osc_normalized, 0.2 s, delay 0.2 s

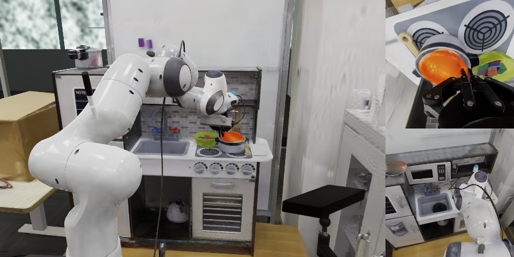R 800 -313 76, 46 -11 -88, 27 96 2, 8. Camera -571 -264 537, 95 6 -30, 6 -100 0

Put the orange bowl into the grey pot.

[0.000, 0.000, 0.000, 0.008, -0.007, -0.003, 0.50]
